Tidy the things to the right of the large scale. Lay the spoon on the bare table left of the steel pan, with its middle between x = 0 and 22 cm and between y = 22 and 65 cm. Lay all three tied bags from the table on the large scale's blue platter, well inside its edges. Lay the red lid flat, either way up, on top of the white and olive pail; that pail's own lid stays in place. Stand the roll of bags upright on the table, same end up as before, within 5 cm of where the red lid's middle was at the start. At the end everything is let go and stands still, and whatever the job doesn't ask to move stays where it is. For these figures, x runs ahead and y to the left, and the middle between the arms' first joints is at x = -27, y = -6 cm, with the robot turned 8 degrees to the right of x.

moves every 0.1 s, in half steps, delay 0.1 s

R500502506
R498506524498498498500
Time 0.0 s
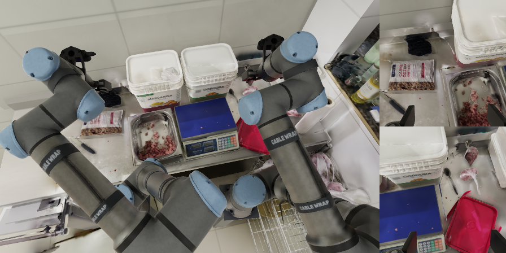C560 R567656390499588547600498506088 L411655376495588547600501509088

R497516550494498496500
R494530584490496495500
R498546620486496493500
R504570655482494493500
R514598683480492493500
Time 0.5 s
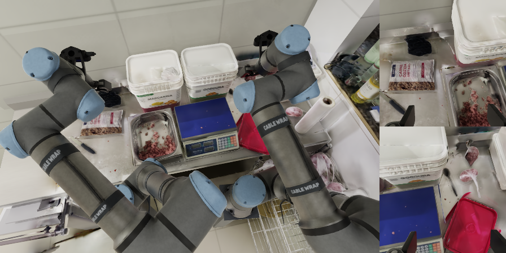C560 R567660401500590543600496508088 L411655376495588547600501509088

R529630704476490492500
R548664720476490492500
R543636671480492495500
R561662670480492497500
R577690667480492499500
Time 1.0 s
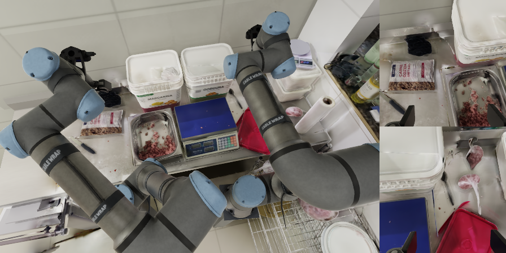C560 R572679430502595533599493513088 L411655376495588547600501509088

R566656631484494499500
R581688634482492501500
R596714629482492503500
R580676599486494501500
R592700594486492503500
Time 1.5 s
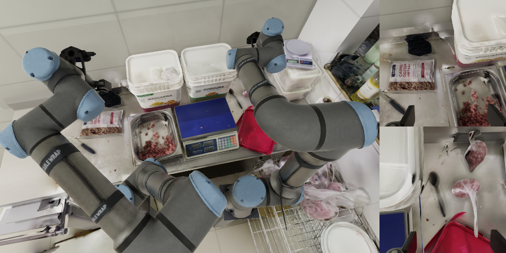C560 R584707451501597523598495517088 L411655376495588547600501509088

R599712583486494503500
R605724573486492505500
R583678552488494503500
R578668539490496505500
R564642528492496503500
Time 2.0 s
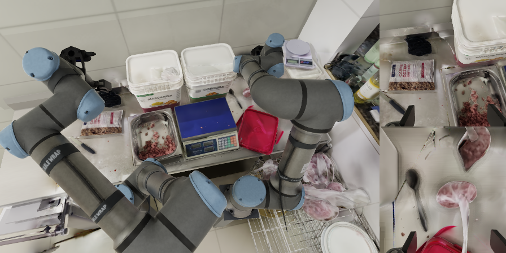C560 R597737461499599516598498521088 L411655376495588547600501509088

R553614520494498504500
R537580512
R522548507
R512526505
R506512502
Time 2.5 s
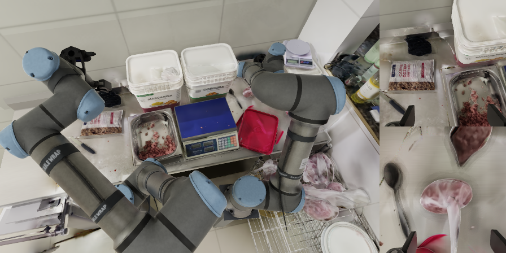C560 R604750463497599514598500522088 L411655376495588547600501509088

R502506502
R502504502
hold
hold
hold
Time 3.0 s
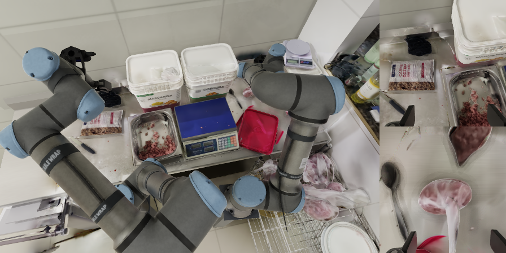C560 R604751464497599514598500522088 L411655376495588547600501509088

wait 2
R500510500500500500479
R502522502500500500479
R502534504500500500479
R502534502
R502540502498502500476
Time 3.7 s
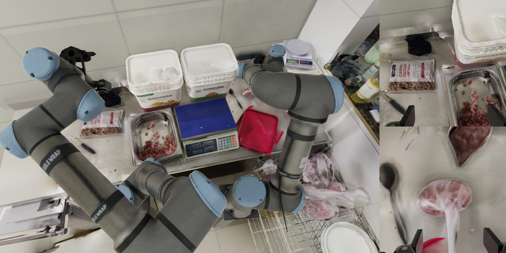C560 R604753464497599514598500522067 L411655376495588547600501509088

R502542502498502500484
R504546504498502500484
R504540504500502500484
R502542504
R502542506
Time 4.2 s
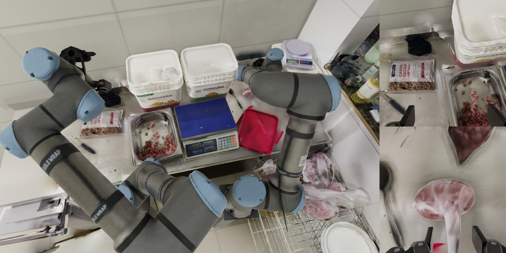C560 R604759465497599513598500521050 L411655376495588547600501509088

R500546504
R500542502
R500534502
R500528502
R500520500
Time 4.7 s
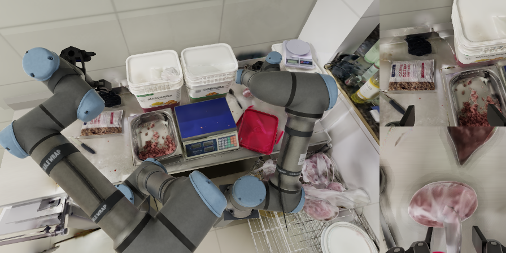C560 R605765466497599514598500521050 L411655376495588547600501509088

R500514500
R498510500500500500460
R498506500500500500460
R498504498500500500460
hold
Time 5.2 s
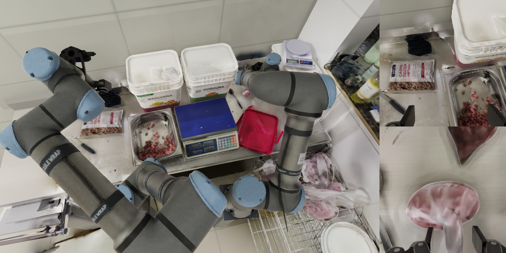C560 R605767466497599514598500521037 L411655376495588547600501509088

R498502498498500500463
R500502498498500500475
R500502498498500500476
R500502498498500500476
hold
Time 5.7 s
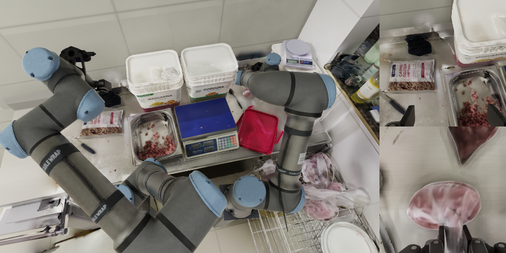C560 R604767466497599514598500521024 L411655376495588547600501509088

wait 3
R498472494
R495442488
R473416458500508500490
R448400430502516500490
R428394403502524500490
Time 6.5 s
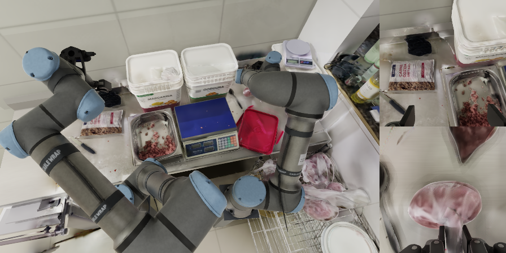C560 R603760463497599513598500519023 L411655376495588547600501509088

R415394386500530500490
R432420407500524500490
R430420403500526500490
R426418399500526500490
R419410388500530500490
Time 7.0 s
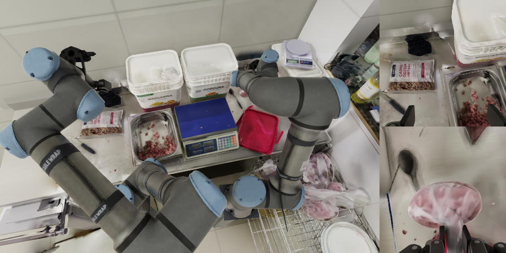C560 R591747448499599514600500506023 L411655376495588547600501509088

R412404380500532500490
R408400374500534498490
R428424403500526498490
R428422401500526498490
R449444428500518500490
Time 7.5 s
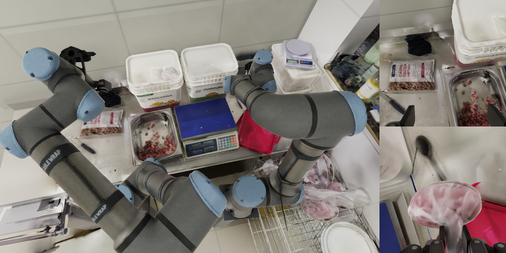C560 R579734432502599513600500490023 L411655376495588547600501509088

R465460450500514500490
R480476471500508500490
R491488485
R496494494
R498496496
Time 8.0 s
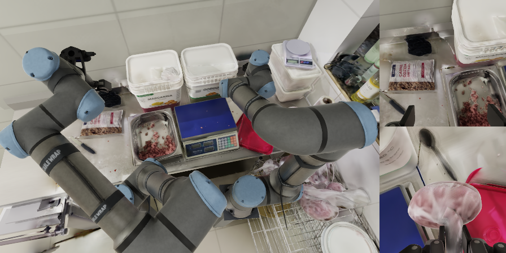C560 R574729426502599513599500485023 L411655376495588547600501509088

hold
hold
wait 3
R484502503
R438504504
R370508501
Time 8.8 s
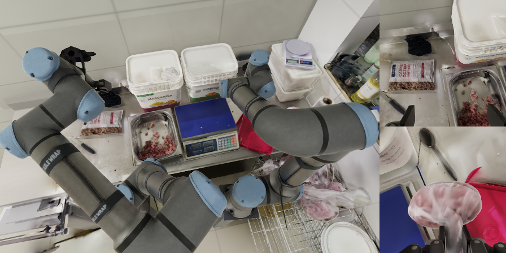C560 R573729425502599513599500484023 L411655376495588547600501509088

R296510493
R231514474
R275510475
R251512453
R244512433
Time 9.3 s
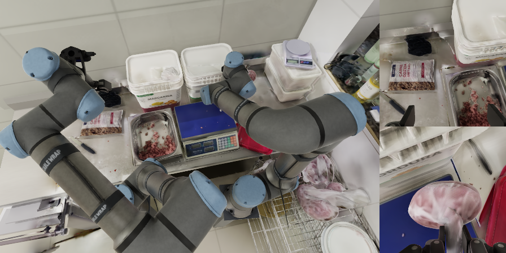C560 R542730424502599513599500484023 L411655376495588547600501509088

R295510440
R293510424
R315508422
R346508430
R393506447
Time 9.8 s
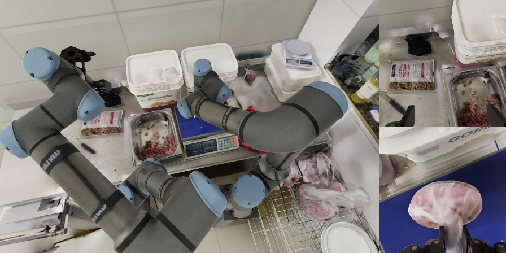C560 R510732413502599513599500485023 L411655376495588547600501509088

R436504466
R467502482
R485500491
R492500495
hold
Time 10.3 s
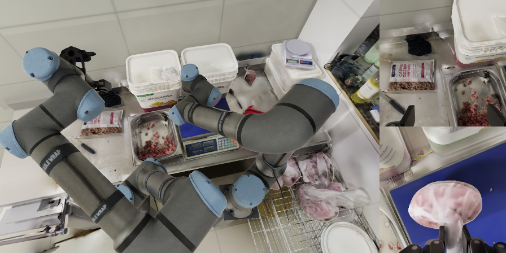C560 R502732409502599513599500484023 L411655376495588547600501509088

hold
hold
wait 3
R502512502
R502524500
R500530500
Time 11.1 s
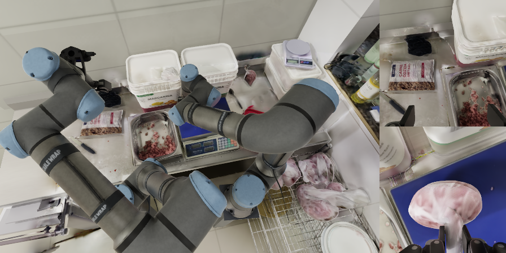C560 R502733409502599513599500484023 L411655376495588547600501509088

R500530500
R500526500
R500520500
R498516500
R498510500500500500523
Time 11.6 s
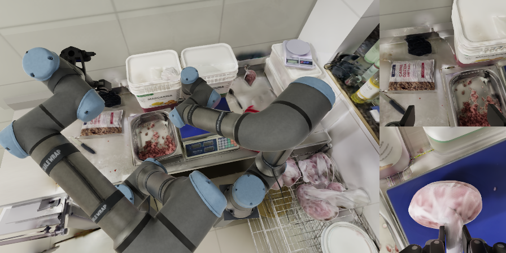C560 R502736409502599513599500484023 L411655376495588547600501509088

R498506500500500500523
R498504500500500500523
R498504500500500500523
R498502500500500500518
hold
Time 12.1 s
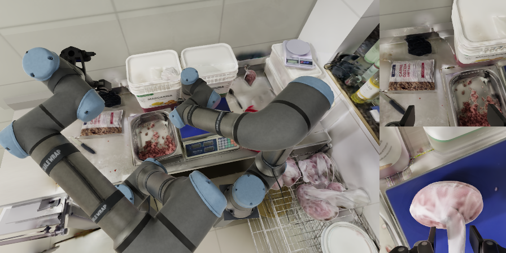C560 R502737409502599513599500484046 L411655376495588547600501509088

hold
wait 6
R500468496
R501434492
R536410498494512504495
R574398507486524505495
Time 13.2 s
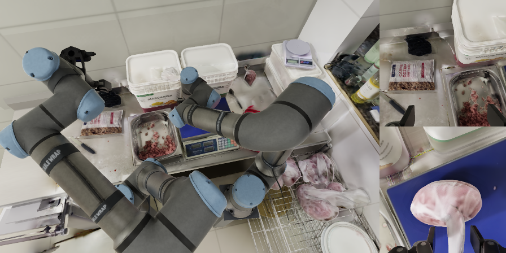C560 R502733409503599513599499484046 L411655376495588547600501509088

R611396515478534507490
R635396521473542508490
R609420517478534507495
R577444511486524505495
R544466507492514503500
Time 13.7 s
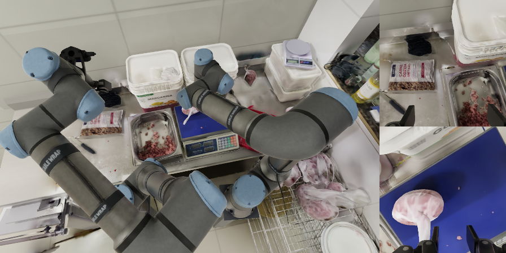C560 R518719411501600502595500468036 L411655376495588547600501509088

R522482503496508502500
R510490503
R504494502
hold
hold
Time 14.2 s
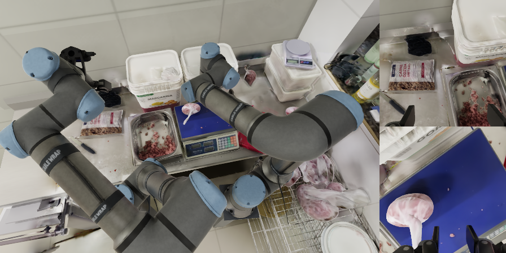C560 R521717411500600500593500464036 L411655376495588547600501509088

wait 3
R524518508
R589560524
R682616534
R670610529
R741648518
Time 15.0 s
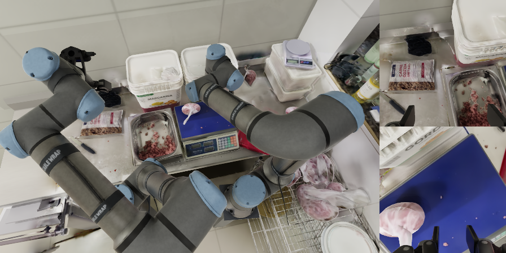C560 R533724415500600500593500464036 L411655376495588547600501509088

R688614506
R736638483
R680604480
R699614461
R671598455
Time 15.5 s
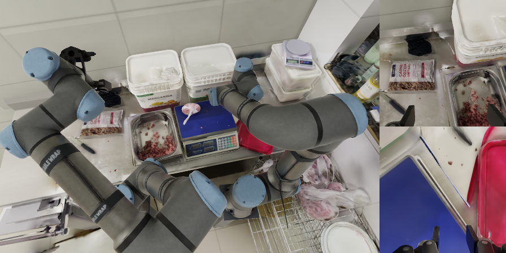C560 R564742415500600500593500464036 L411655376495588547600501509088

R629574462
R584548471
R547528481
R523516489
R512508493
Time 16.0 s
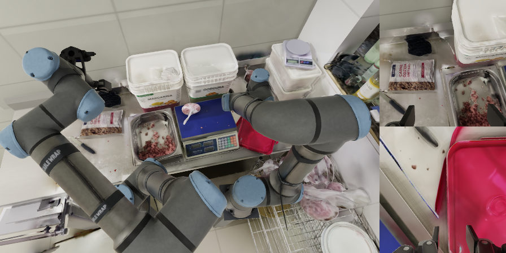C560 R579751411500600500593500464036 L411655376495588547600501509088

R506506496
R502504496
hold
hold
hold
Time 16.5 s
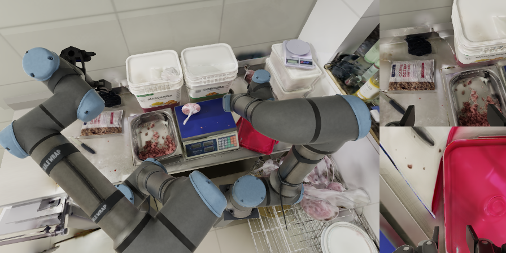C560 R580752410500600500593500464036 L411655376495588547600501509088

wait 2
R500510502
R500522502
R500534502
R500542502
R500536502
R500538502
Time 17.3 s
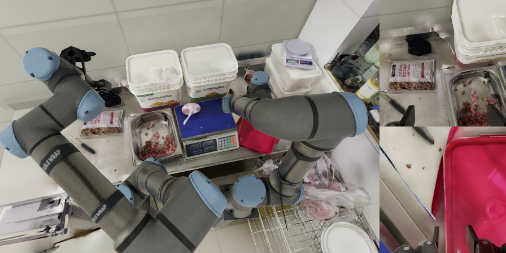C560 R580756410500600500593500464036 L411655376495588547600501509088

R500538502
R500542502
R500544502
R500548502
R500548502
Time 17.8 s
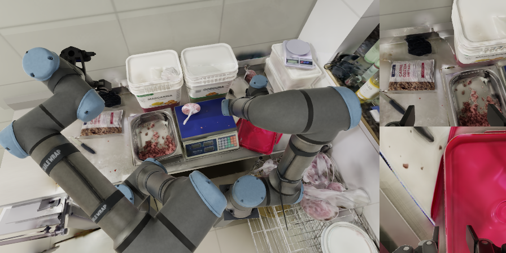C560 R580762410500600500593500464036 L411655376495588547600501509088

R500550502
R500548502
R500548502
R500548502
R500550500
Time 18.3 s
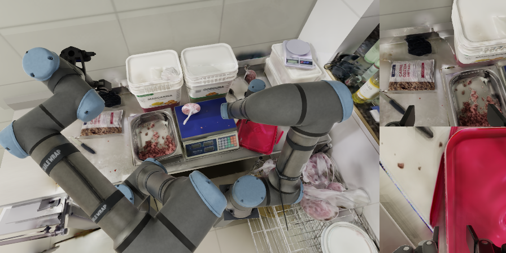C560 R579769411500600500593500464036 L411655376495588547600501509088

R500550500
R500542500
R500532500
R500522500
R500516500
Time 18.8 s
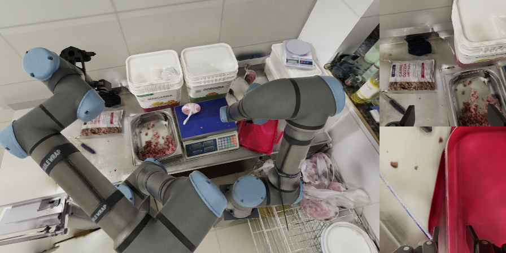C560 R579775411500600500593500464036 L411655376495588547600501509088

R500510500500500500464
R500506500500500500464
R502502500500500500464
hold
R502500500500500500478
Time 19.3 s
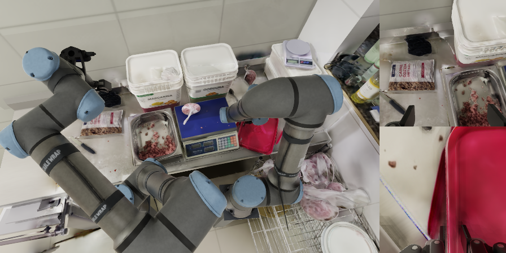C560 R579776411500600500593500464008 L411655376495588547600501509088

R502500500500500500493
R500500500500500500493
R500500500500500500493
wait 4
R504484502
R510466505
R515442509
R519420515
R515388513502482500493
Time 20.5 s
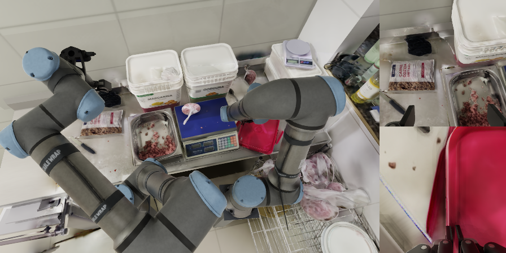C560 R581772411500600499593500464008 L411655376495588547600501509088

R511364511502466500493
R505342508502450500493
R502330506500440500493
R500324506500434500493
R500320504500432500493
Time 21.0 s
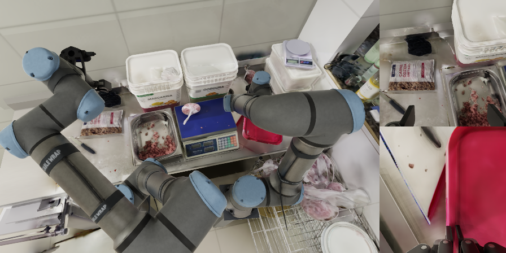C560 R582751413500600499599500485008 L411655376495588547600501509088

R498320504500432500493
R498320504502430500493
R498318502502430500493
R498318502502430500493
R498318502500430500493
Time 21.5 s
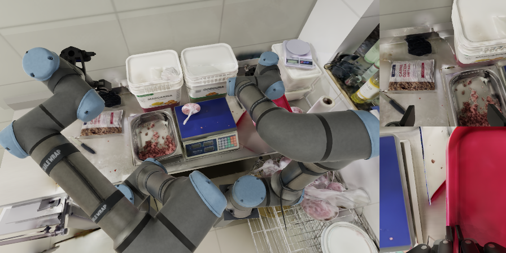C560 R582725413500600500598500521008 L411655376495588547600501509088

R496318502500430500493
R496318502500430500493
R496318502500430500493
R498360502500448500493
R498404500502464500493
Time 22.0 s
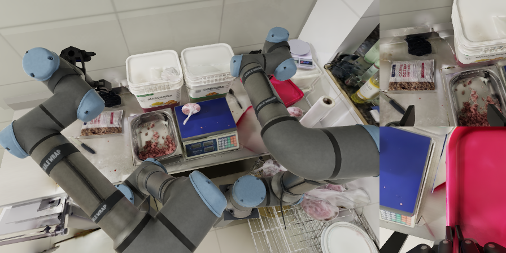C560 R581698414500600499584500554008 L411655376495588547600501509088

R498444500502480500493
R498470500502490500493
R498484500
R500490500
R500494500
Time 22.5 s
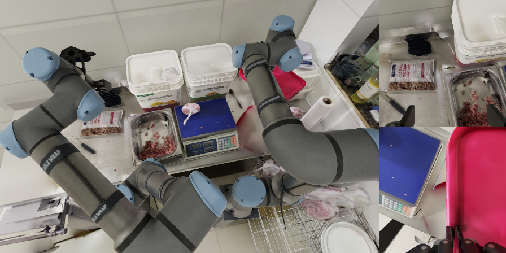C560 R581691414500600500579500561008 L411655376495588547600501509088

hold
hold
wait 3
R493502508500496500493
R478500523500484500493
R455498545498466500493
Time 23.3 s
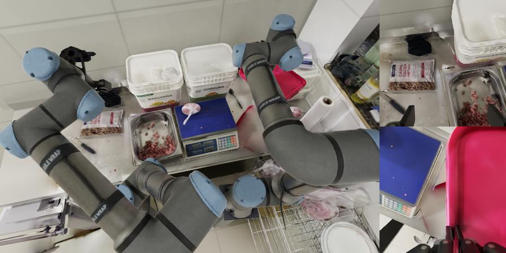C560 R581691414500600500578500562008 L411655376495588547600501509088

R427496573498444500493
R397496597498422500493
R368498614500406500493
R344500624500392500493
R325504627500386500493
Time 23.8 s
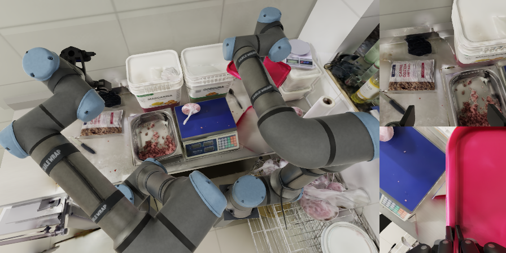C560 R567690427500600500552500586008 L411655376495588547600501509088

R314508622500384500493
R314512610500388500493
R325514595500398500493
R347514576498414500493
R384512555498436500493
